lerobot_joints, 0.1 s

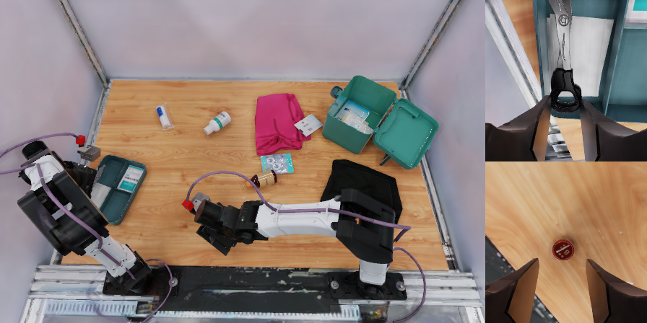R joints 76 106 70 -26 9 15, 119 86 49, 25 40 -88, 85 -52 1, 49. L joints 44 94 60 -44 14 60, 234 512 59, 31 -3 -95, -29 -95 -7, 30. Camera -170 18 979, 50 2 -87, 2 -100 -1
{"right_j1.pos": 75.6, "right_j2.pos": 106.5, "right_j3.pos": 70.2, "right_j4.pos": -25.9, "right_j5.pos": 8.9, "right_j6.pos": 14.6, "right_grip.pos": 56, "left_j1.pos": 43.9, "left_j2.pos": 93.7, "left_j3.pos": 60.0, "left_j4.pos": -43.6, "left_j5.pos": 13.9, "left_j6.pos": 59.7, "left_grip.pos": 35}

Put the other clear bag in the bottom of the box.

{"right_j1.pos": 75.4, "right_j2.pos": 107.5, "right_j3.pos": 71.5, "right_j4.pos": -27.0, "right_j5.pos": 9.3, "right_j6.pos": 15.8, "right_grip.pos": 55, "left_j1.pos": 44.2, "left_j2.pos": 96.8, "left_j3.pos": 57.2, "left_j4.pos": -41.1, "left_j5.pos": 15.5, "left_j6.pos": 59.7, "left_grip.pos": 0}
